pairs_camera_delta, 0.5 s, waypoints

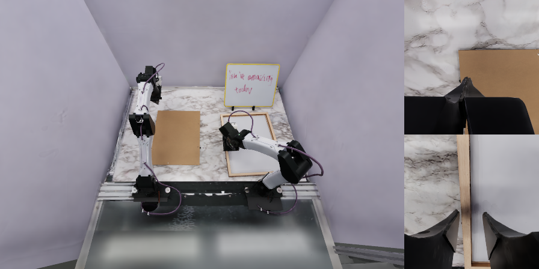R 156 80 1005, -5 7 100, 100 -3 5, 38. L -286 -212 1089, 0 13 99, 100 1 0, 0. Camera 959, 1 -49 -87

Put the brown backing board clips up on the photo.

R: position x=-55 y=-63 z=-27 rotation rx=+10.0 ry=-14.9 rz=+15.3 grip=+1 | L: position x=+0 y=-4 z=+2 rotation rx=+0.7 ry=-0.1 rz=+0.0
